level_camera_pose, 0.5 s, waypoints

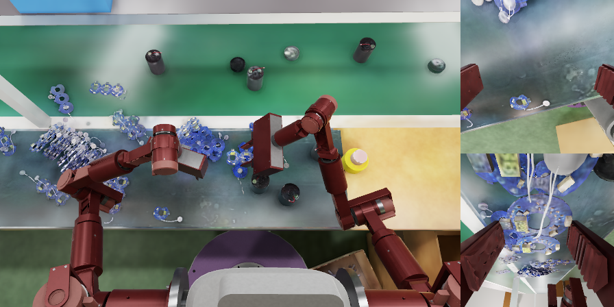R 33 1002 346, -51 86 2, -2 1 -100, 52. L -158 987 296, -1 100 0, 94 1 -34, 92. Camera 1126, -1 94 33, 100 2 0
R508750337449586502498501400052 L460747324499600500594501466092

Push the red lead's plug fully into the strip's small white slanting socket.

R537755336449586500499500400010 L496745324500600500583500445041
